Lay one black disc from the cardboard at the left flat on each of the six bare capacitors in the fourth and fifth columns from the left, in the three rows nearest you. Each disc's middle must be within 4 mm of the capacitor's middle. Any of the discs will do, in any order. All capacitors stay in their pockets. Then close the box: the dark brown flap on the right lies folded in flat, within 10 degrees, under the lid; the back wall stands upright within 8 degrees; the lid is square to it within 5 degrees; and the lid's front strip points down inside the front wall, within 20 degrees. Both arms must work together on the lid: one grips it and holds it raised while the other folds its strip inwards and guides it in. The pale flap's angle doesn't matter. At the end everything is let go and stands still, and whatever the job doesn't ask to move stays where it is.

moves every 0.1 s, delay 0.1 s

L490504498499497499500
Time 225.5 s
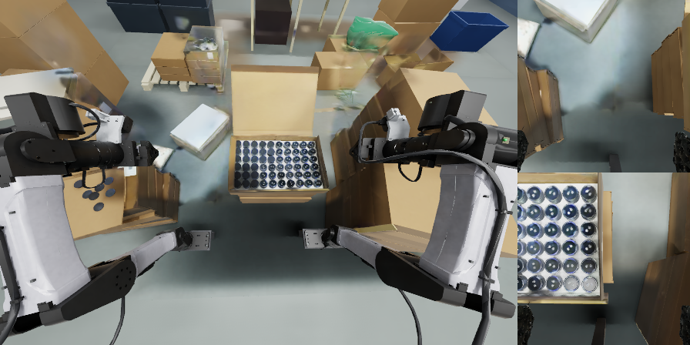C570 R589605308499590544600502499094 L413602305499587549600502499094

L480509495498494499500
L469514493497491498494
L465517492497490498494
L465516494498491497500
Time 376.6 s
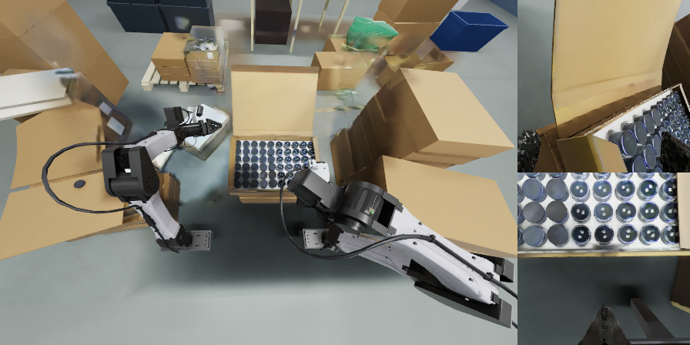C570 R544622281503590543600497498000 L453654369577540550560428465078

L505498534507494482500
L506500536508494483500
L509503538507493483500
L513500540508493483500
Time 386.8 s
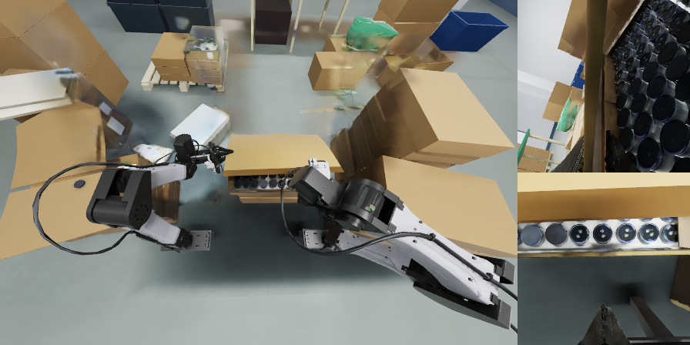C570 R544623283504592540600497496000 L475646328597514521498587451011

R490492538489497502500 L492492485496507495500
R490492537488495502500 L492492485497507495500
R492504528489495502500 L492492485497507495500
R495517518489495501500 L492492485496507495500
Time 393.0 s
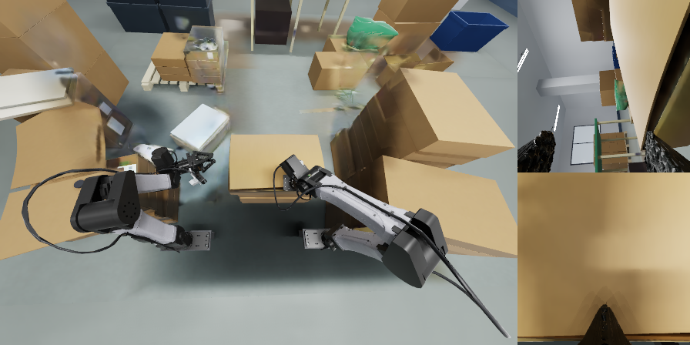C570 R541666299501597526600499498000 L452650323593510535489599501059

R503510502498499498500 L498501490493499500500
R503509502498499498500 L498502490493500499500
R503508502498499498500 L498502490493500499500
R503508502497499498500 L498502490494500499500
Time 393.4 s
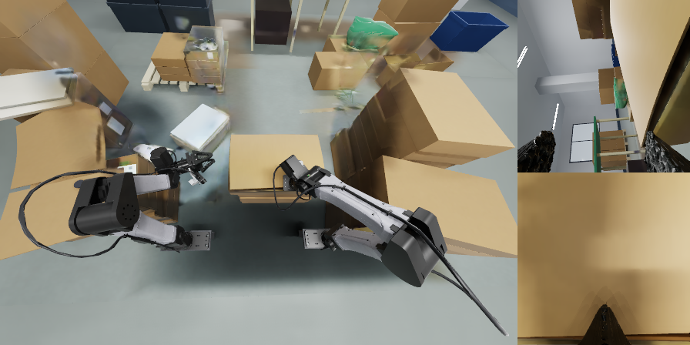C570 R541666299501597526600499498000 L452649323593510536489599500059

R503507501 L499501491495500500500
R503506501 L500500494496501500500
R502504500 L500500497
R502504500
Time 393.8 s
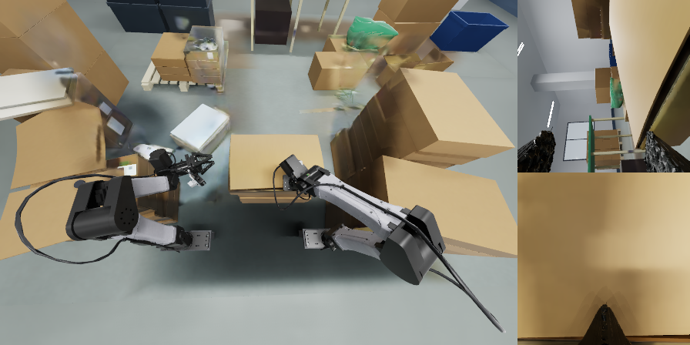C570 R541667299502597525600498499000 L452650321592511537490599496059

R502504500
R502493500 L500499500500500499500
R502482500
R507463497500501499514
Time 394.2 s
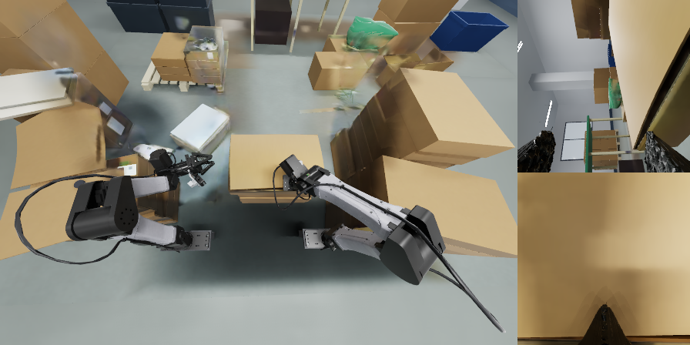C570 R542667299502597525600498499000 L452650321592511536490599495059

R510445493502500500512
R521437483505500500534
R531436474507500500527
R536445469506500499535
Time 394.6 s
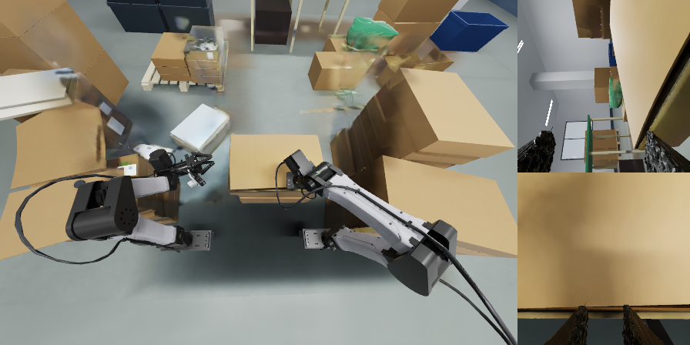C570 R544654298501596529600499499031 L452649321592511537491599495059

R536454469504500498521
R525470478502500497511
R515481487 L500502499
R507488493 L500502499
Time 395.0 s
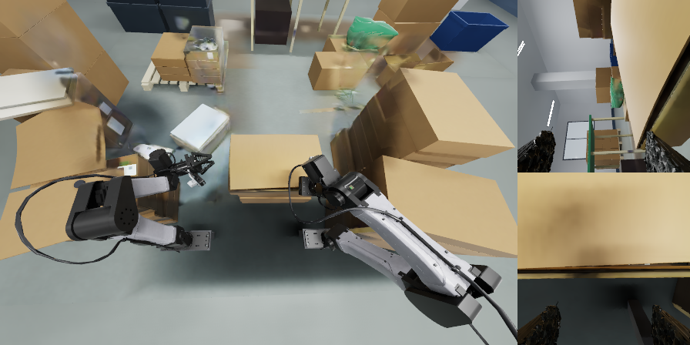C570 R553643291502594533600499498059 L452649321592510537491599496059

R503488496 L500502499
R502488498 L501502500
R501488498 L501502500
R501489499 L500502500
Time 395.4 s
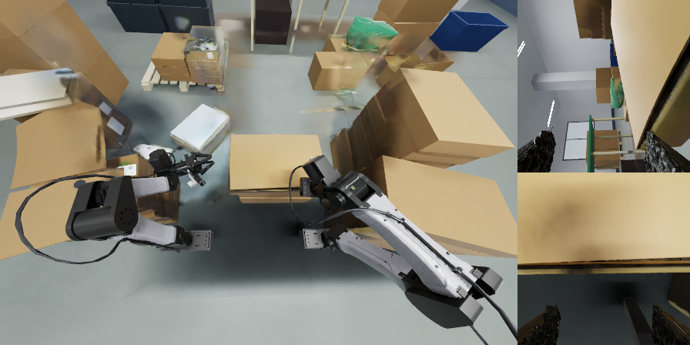C570 R554643290503594533600497498060 L452649321593510537491599496059

R501492499
R500495499
hold
hold
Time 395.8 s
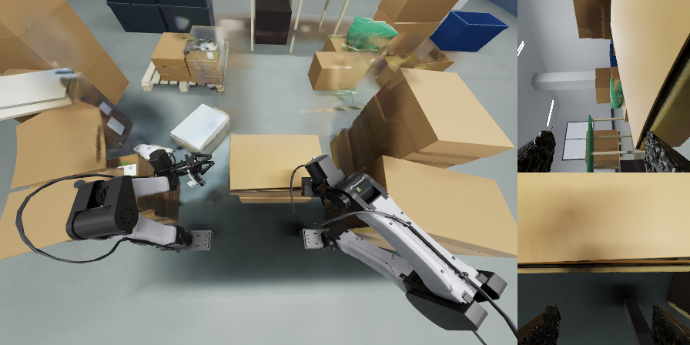C570 R554640290503594534600498498060 L452649321593510537491599496059

hold
hold
hold
hold
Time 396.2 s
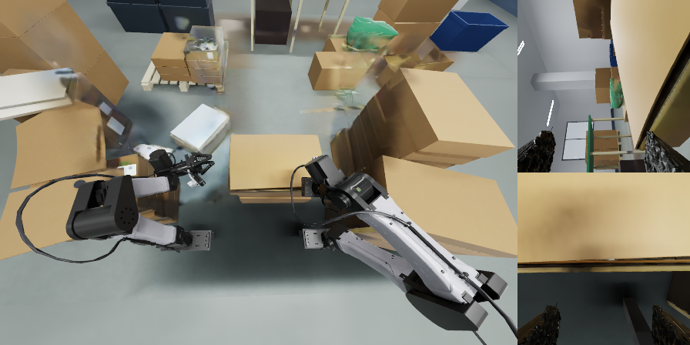C570 R554640290503594534600498498060 L452649321593510537491599496059

hold
hold
hold
hold
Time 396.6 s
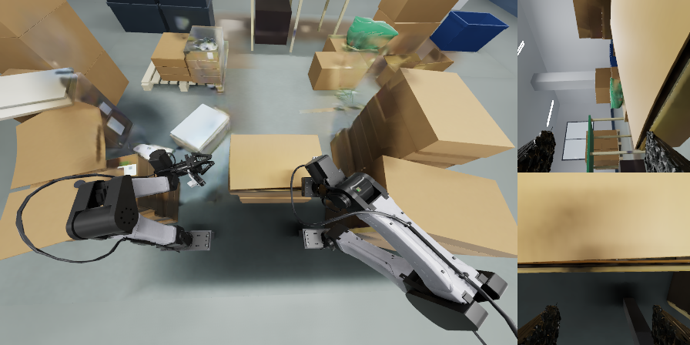C570 R554640290503594534600498498060 L452649321593510537491599495059

hold
hold
hold
hold
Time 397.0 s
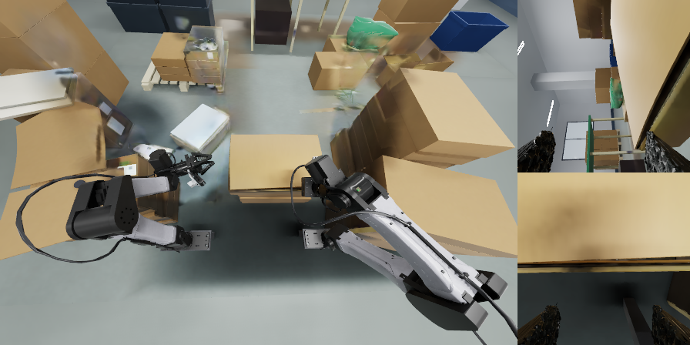C570 R554640290503594534600498498060 L452649321593510537491599495059

done
